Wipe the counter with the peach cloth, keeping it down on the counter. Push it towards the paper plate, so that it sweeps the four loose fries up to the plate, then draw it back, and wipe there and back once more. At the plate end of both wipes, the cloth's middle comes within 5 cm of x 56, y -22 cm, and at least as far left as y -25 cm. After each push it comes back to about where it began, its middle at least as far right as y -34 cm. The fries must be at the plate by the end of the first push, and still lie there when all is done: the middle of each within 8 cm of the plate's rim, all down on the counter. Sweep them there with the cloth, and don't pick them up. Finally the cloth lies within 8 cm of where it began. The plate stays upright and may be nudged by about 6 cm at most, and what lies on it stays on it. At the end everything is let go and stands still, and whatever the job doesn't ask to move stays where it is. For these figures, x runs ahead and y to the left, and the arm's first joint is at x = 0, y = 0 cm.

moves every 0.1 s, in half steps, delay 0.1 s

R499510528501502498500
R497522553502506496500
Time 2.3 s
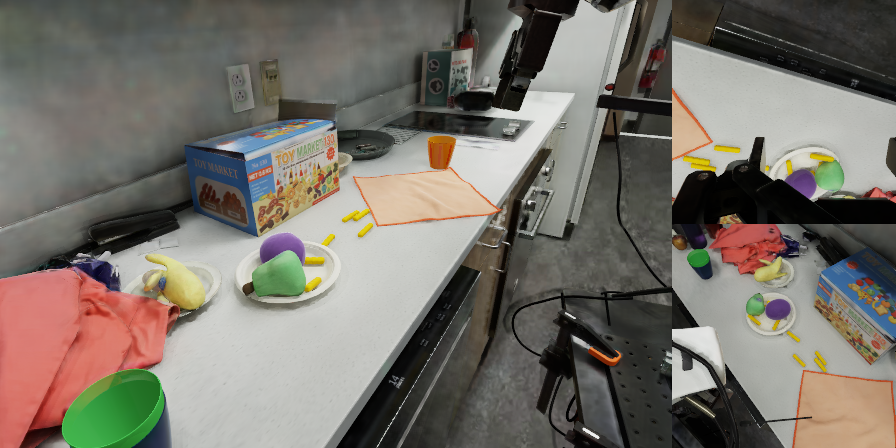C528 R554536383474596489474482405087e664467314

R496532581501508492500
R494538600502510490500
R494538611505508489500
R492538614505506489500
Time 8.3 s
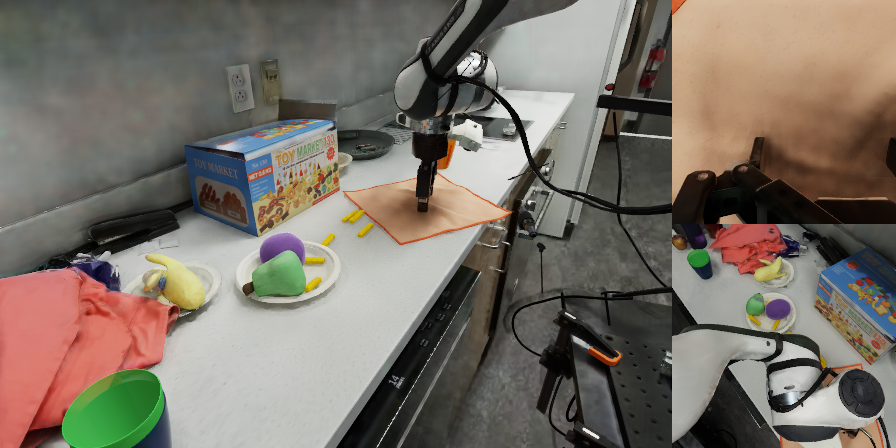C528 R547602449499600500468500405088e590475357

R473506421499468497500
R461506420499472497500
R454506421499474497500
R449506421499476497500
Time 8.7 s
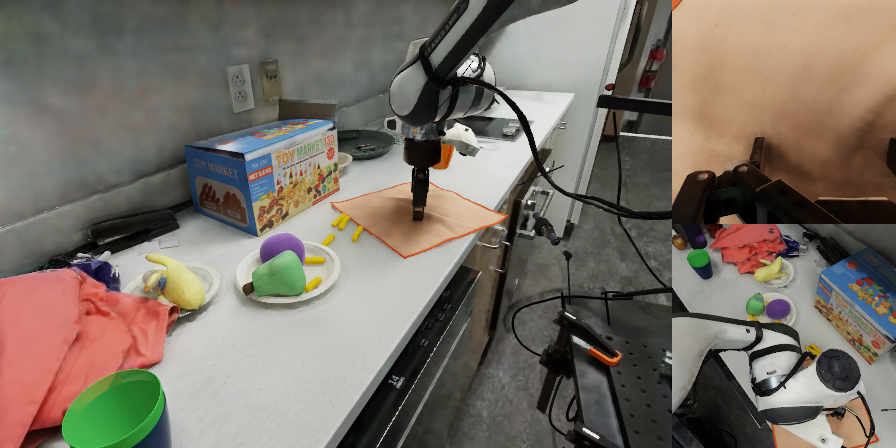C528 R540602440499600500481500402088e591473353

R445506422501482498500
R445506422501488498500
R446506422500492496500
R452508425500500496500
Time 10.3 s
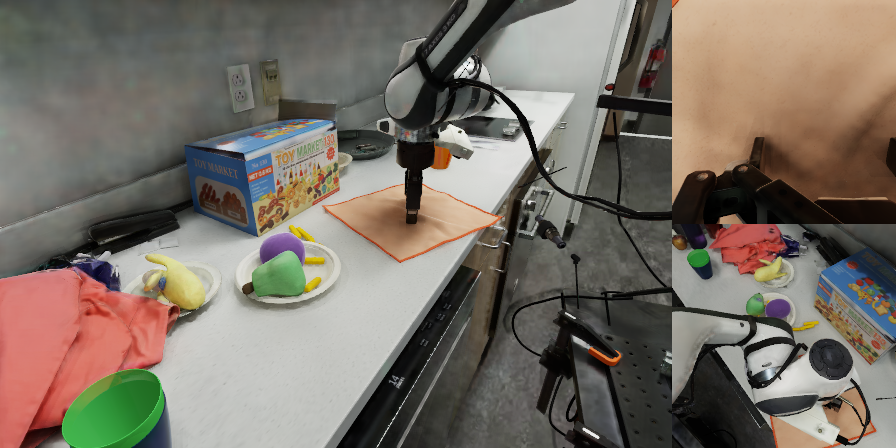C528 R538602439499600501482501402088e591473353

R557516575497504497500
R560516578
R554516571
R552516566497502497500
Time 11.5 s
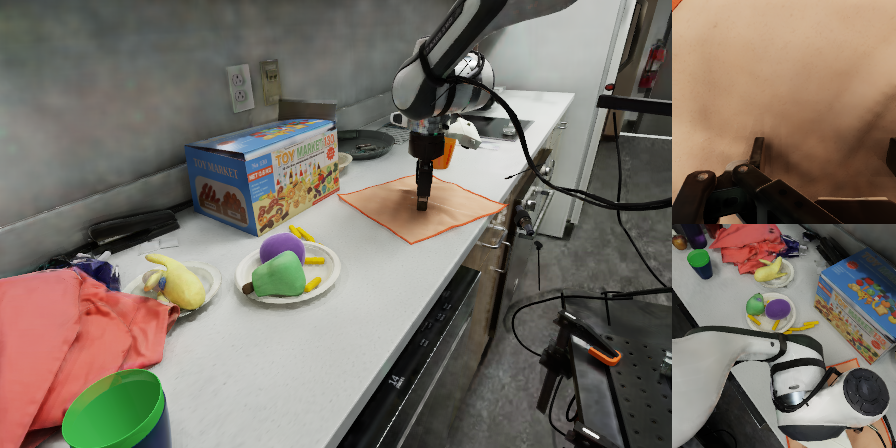C528 R545602451499600501480501402088e590476359

R465506415497504497500
R466506413
R465506411
R470506417
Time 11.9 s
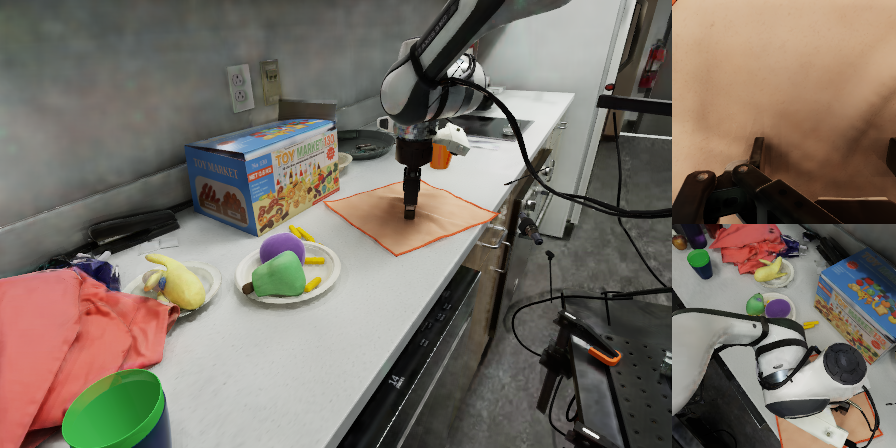C528 R536602442498600500479500402088e589475355

R466506411
R465506409
R470506417
R475508422
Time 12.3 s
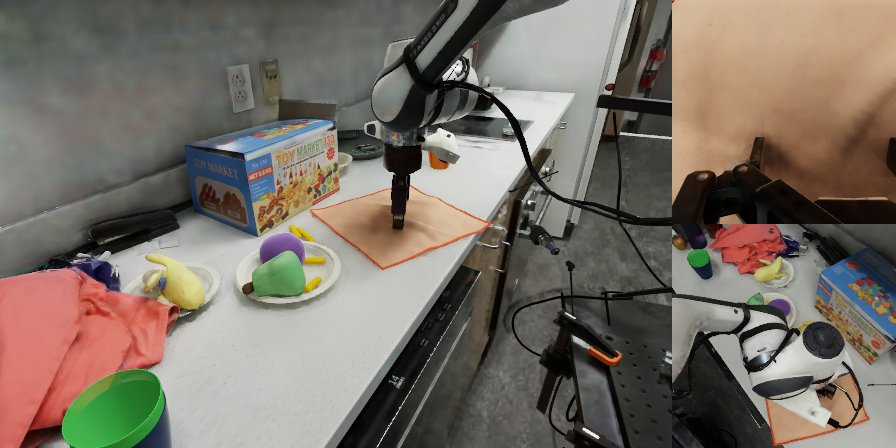C528 R529602431498600500479499402088e589473351

R479510428
R506514466
R531518498
R557518534
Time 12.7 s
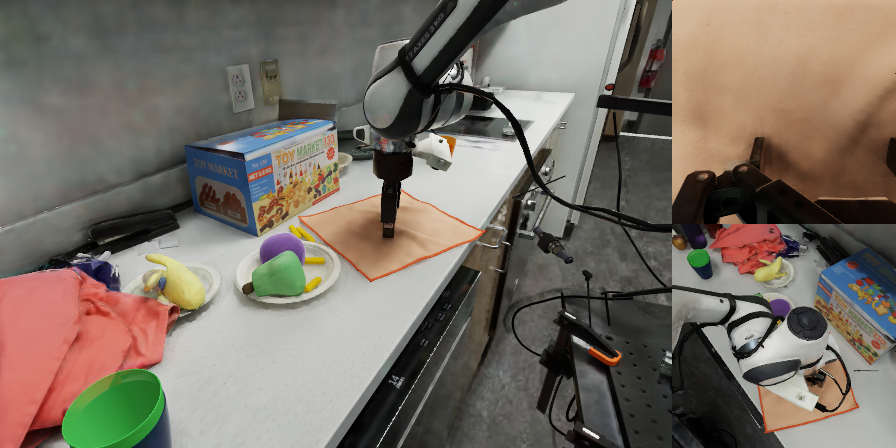C528 R524602425498600500479499402088e589472348

R574518556
R585516571
R569518556
R563518556
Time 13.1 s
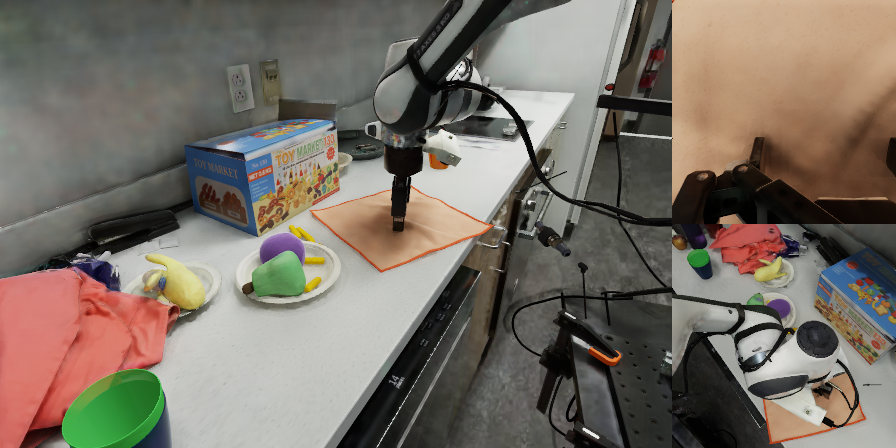C528 R531602432498600500477500403088e590472351

R559518560
R561516570
R549518558
R550518561
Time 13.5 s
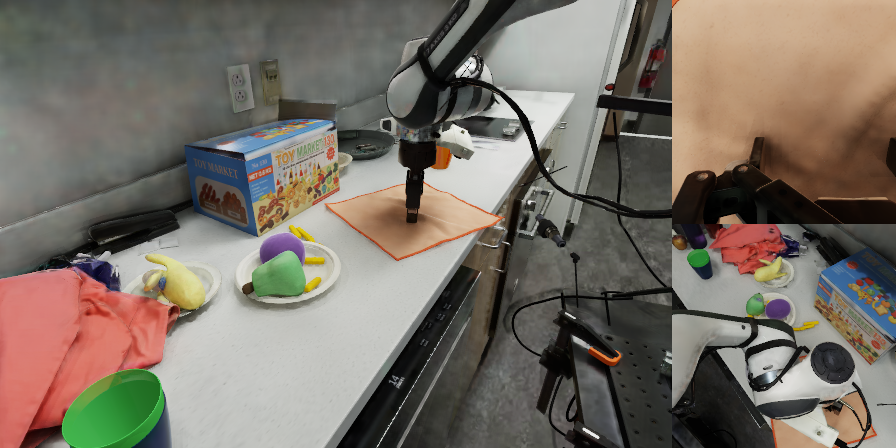C528 R539602440498600501477500403088e592473354

R547516557
R545516557
R544516554
R537516546
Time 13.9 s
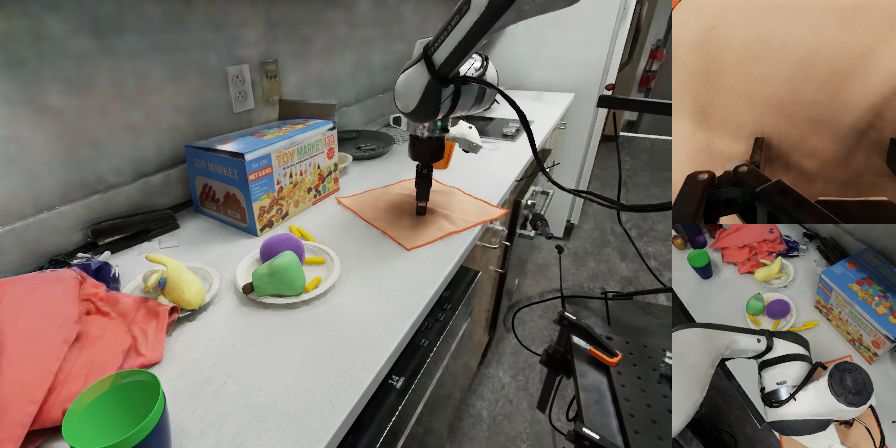C528 R545602448498600501477501403088e592474357

R529516539
R525516533
R523516527
R522516525
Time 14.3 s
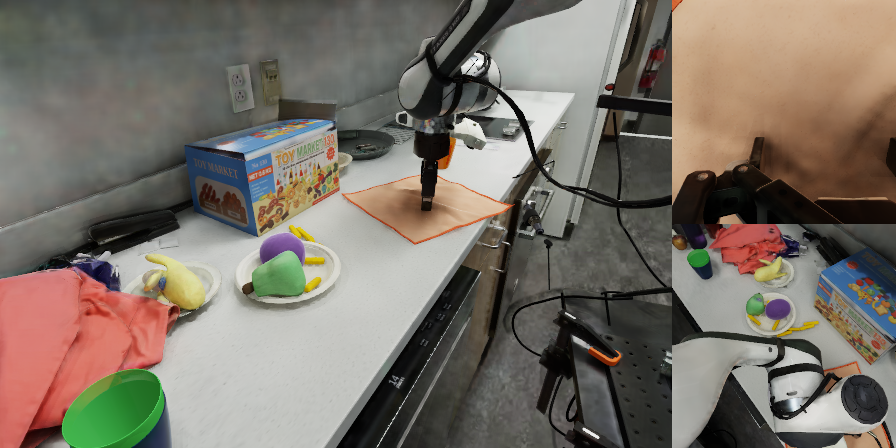C528 R549602453499600501477501403088e592475360

R520516524
R520516524
R522516525
R518516519
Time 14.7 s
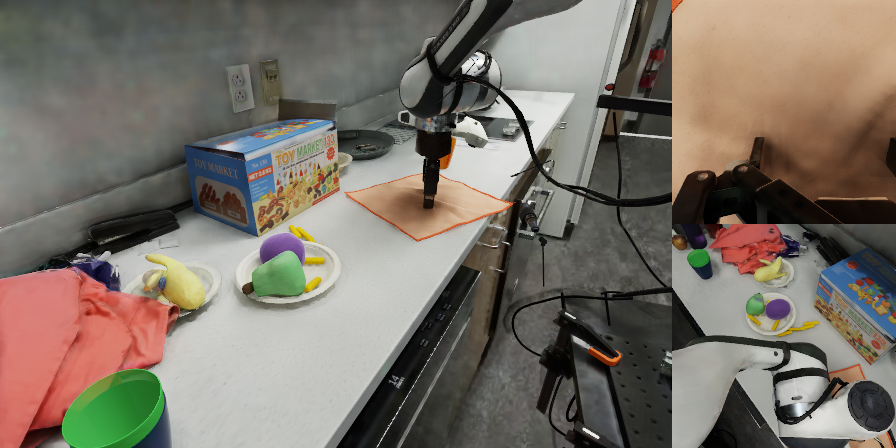C528 R550602455499600501478501403088e592476361

R516516513
R513516510
R510516507
R510516507
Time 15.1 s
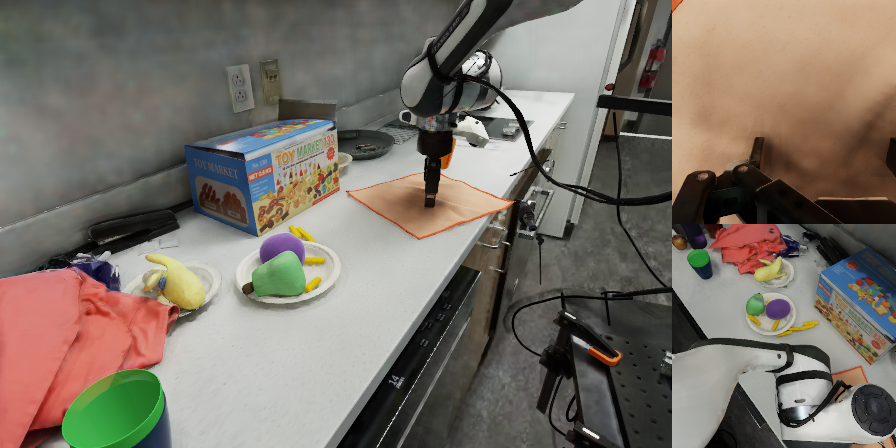C528 R551602456499600501478501403088e593476361

R510516507
R510516507
R510516507
R510516507
R508488506
R505460504
R507416503
R509374500
R518346493
R529334484
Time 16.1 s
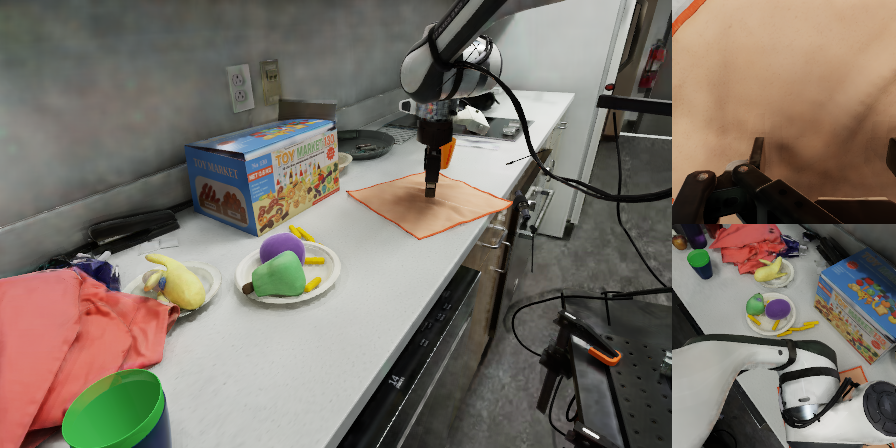C528 R551594458499600500478500402088e595475360

R528376481
R523424482
R517466486500504496500
R514490487499504493500
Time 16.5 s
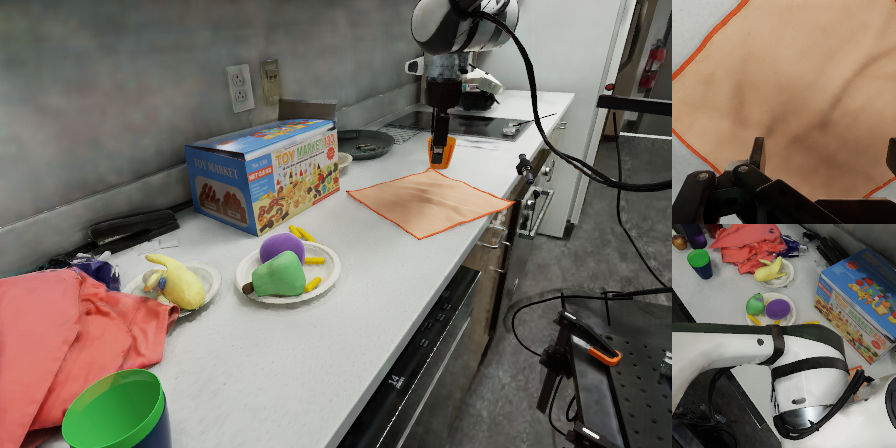C528 R553577457497600500479500402088e601469355

R514496488499504493500
R511494490499502493500
R509492493
R507492494
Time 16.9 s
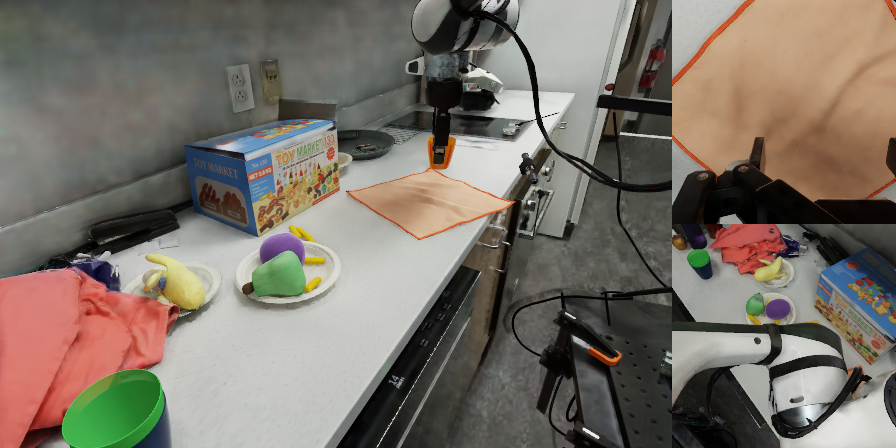C528 R554577456499600500479499402088e601469354

R504492495
R503492497
R501494498
R501496498
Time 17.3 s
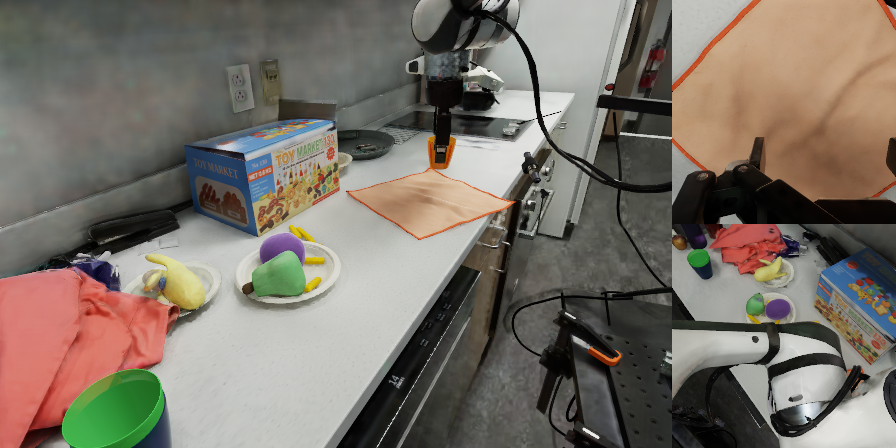C528 R555576456501600499478500402088e601469354

hold
hold
hold
hold
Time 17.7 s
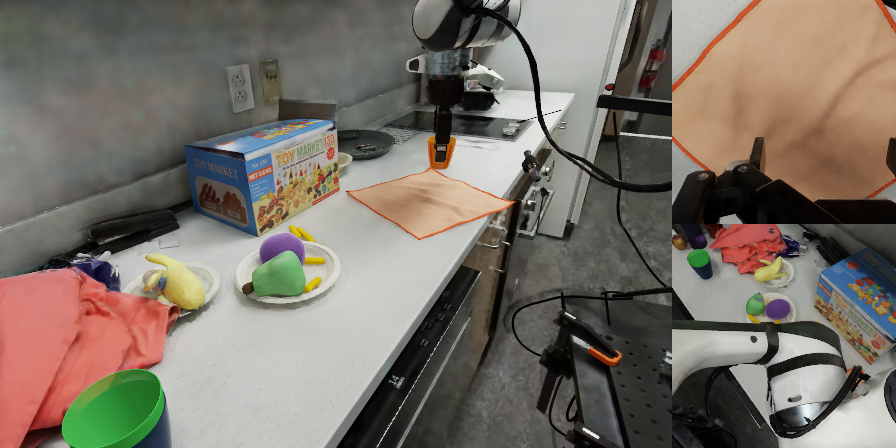C528 R555576456500600499478500402088e602468354

hold
hold
hold
hold
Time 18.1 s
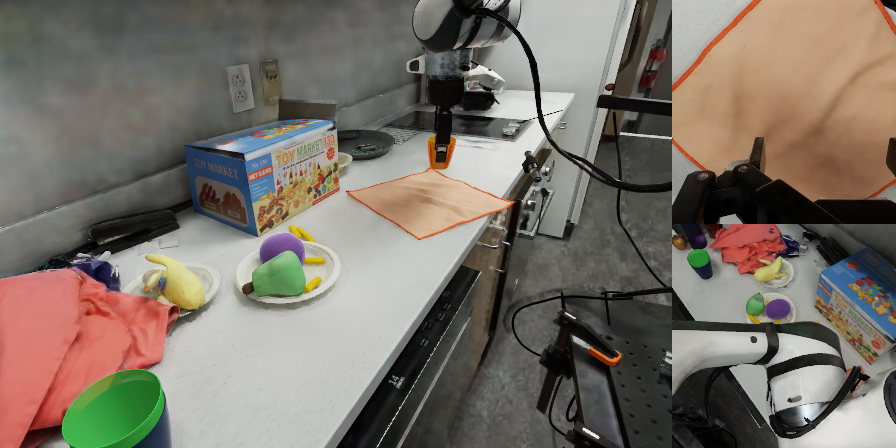C528 R555576455500600499478499402088e602468354

hold
hold
hold
hold
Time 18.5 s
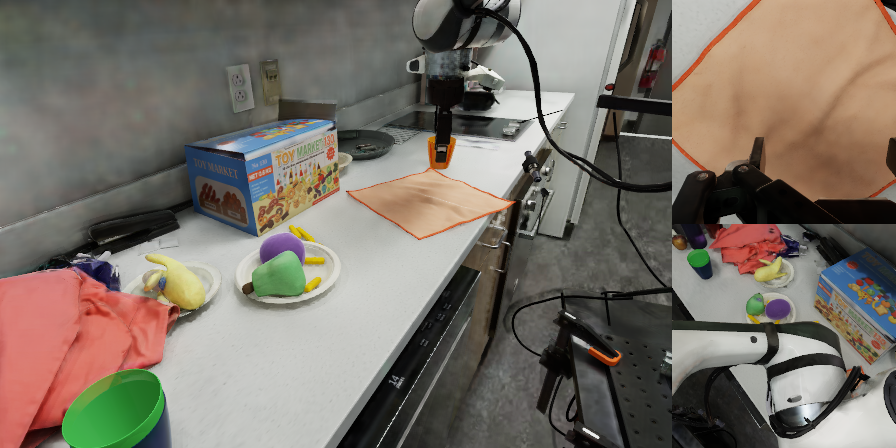C528 R555576455500600499478499402088e602468354

hold
hold
hold
hold
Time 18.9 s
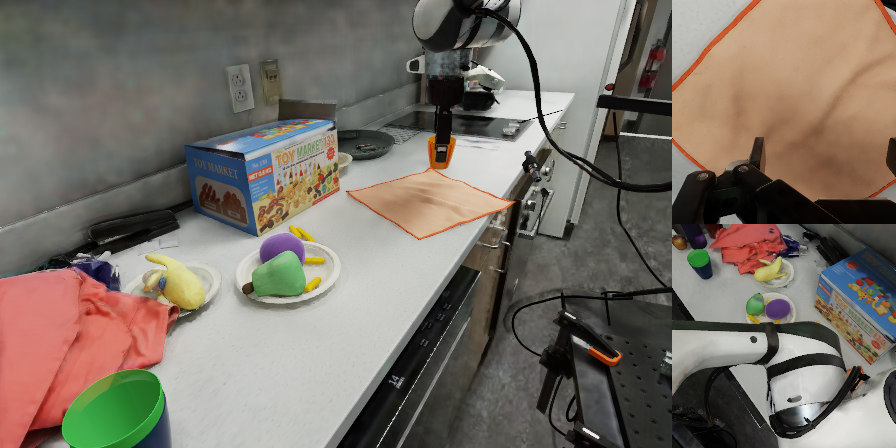C528 R555576455500600499478499402088e602468354

done
